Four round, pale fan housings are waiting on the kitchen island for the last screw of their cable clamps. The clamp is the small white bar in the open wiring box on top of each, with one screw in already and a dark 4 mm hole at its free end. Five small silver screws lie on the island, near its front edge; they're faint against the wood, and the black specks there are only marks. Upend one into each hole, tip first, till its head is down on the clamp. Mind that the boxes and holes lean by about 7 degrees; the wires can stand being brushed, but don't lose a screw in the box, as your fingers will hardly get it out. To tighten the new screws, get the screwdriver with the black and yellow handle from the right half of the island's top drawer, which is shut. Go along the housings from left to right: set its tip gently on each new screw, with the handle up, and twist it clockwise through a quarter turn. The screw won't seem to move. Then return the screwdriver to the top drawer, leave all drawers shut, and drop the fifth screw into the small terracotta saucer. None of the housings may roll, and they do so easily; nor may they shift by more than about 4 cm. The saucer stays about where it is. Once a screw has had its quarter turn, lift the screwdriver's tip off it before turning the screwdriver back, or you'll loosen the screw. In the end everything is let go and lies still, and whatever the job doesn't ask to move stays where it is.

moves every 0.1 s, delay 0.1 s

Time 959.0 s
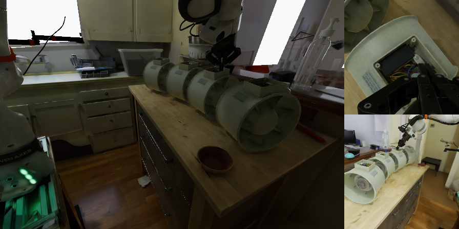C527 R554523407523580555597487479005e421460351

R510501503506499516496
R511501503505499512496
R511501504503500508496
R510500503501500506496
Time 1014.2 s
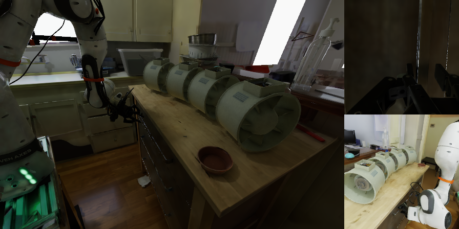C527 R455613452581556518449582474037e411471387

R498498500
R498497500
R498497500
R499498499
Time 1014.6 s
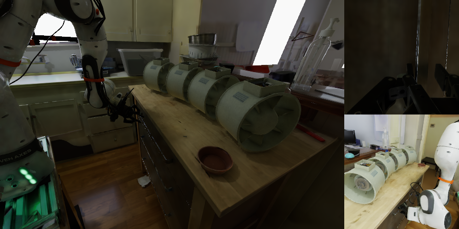C527 R455613453581556518449582474037e411471387

R500498499
R500498498
R500498498
R500498498
R500498498500501500463
R500498498500501500463
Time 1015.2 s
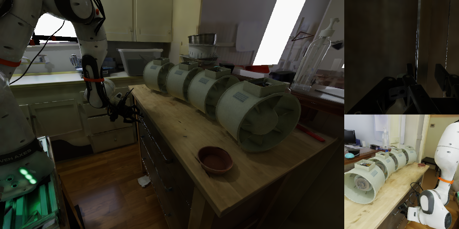C527 R455613453581556518449582474036e411471387

R500498498500501500465
R500498498500500500475
R499501498499500500480
R499501498499500500480
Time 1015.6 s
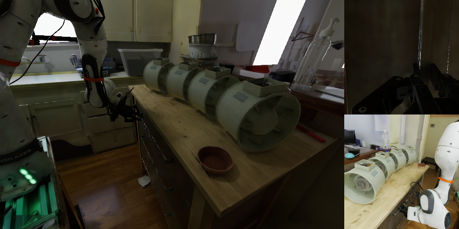C527 R455613453581556518449582474021e411471387

R499501498499500500480
R499501498
R499501498
R499501498
R499501498
R498501497
R497500497
R495500496
R493500495
R488500492
R483499490
R476499486
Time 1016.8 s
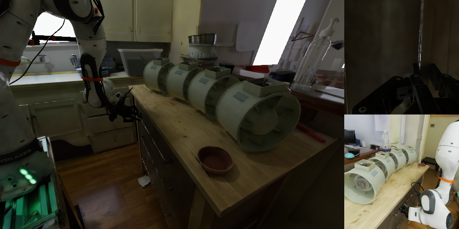C527 R453613452580557518449582474021e411470387

R470499483
R463499480
R458498477
R455498476
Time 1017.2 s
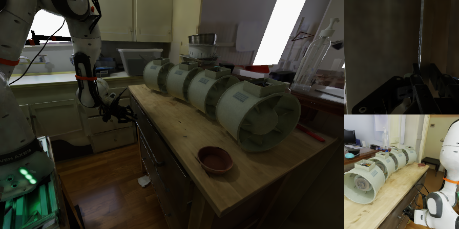C527 R445613448580557518448581473021e408468386

R455498476
R465498481
R467498481
R467498481
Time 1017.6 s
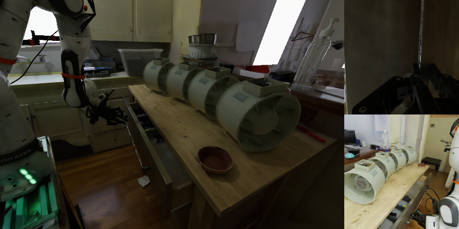C527 R431613441580557518448581473021e402466387

R474498485
R470498483
R467498481
R472498484
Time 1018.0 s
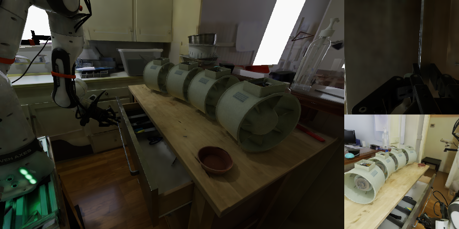C527 R421613436580558518448581473021e398465388

R468498482
R466498481
R472498484
R469498482
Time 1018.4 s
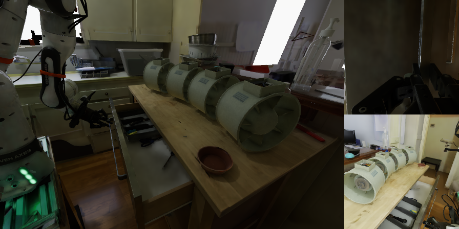C527 R411613431580558518448581473021e394465389

R467497481
R473497484501501498490
R472497483501501497490
R473497484502502497490
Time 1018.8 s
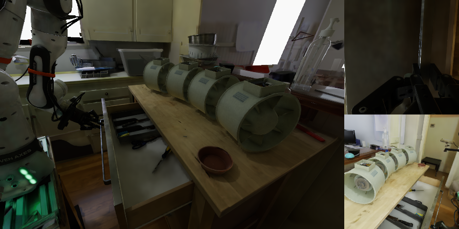C527 R400613426579559518447580472021e390464390

R479497486502502496490
R481497487502502496490
R484497489502502496490
R488497490502502496490
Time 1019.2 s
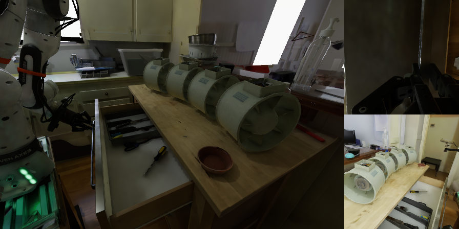C527 R392613422579559518447580472021e386465391

R492497492502502496490
R494497493502502496490
R495497494502502496490
R495497494502502496490
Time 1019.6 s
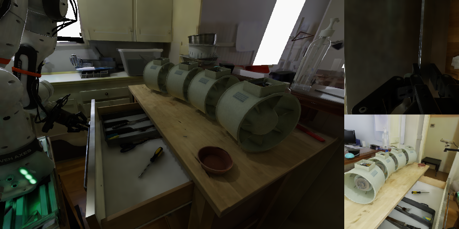C527 R388613420579559518447580472021e384465392

R495497494502502496490
R497497495502502496490
R497497495502502496490
R498497495502502496490
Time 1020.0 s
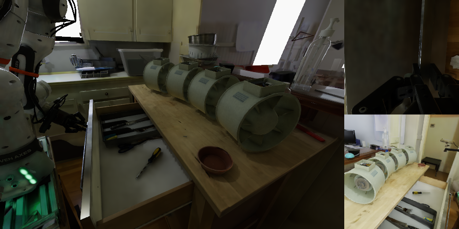C527 R386613419579559518447580472021e383465392

R499497496502502496490
R501497497502502496490
R502497497502502496490
R503497498502502496490
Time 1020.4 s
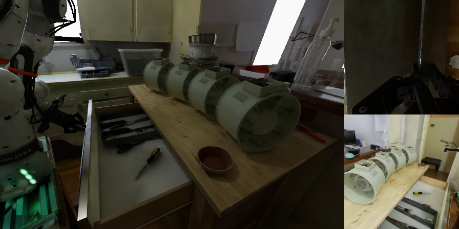C527 R385613418579559519447580472021e383466393

R503497498501502496490
R503497498501502497490
R504497498501502497490
R504497498501502497490
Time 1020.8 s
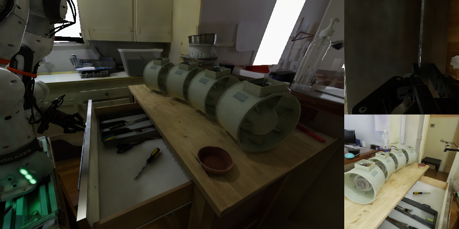C527 R384613418579558518448581473021e382466393

R504497498501502497490
R504497498
R504497498
R504497498
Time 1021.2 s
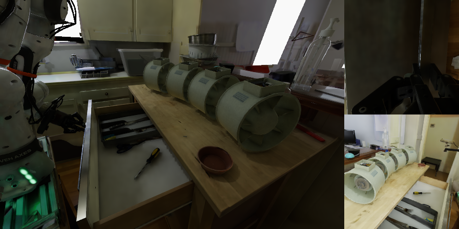C527 R384613418580557518448581473021e382467394

R504497498
R503497498
R503497498
R500497497
R498497496
R496497494
R495497494
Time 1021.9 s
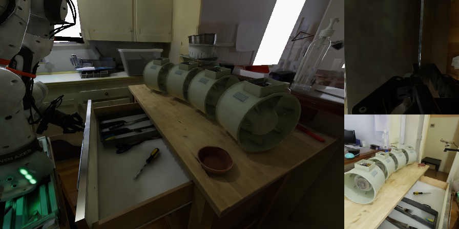C527 R384613417580557518448581473021e382467394

R497497495
R497497495
R497497495
R498497496
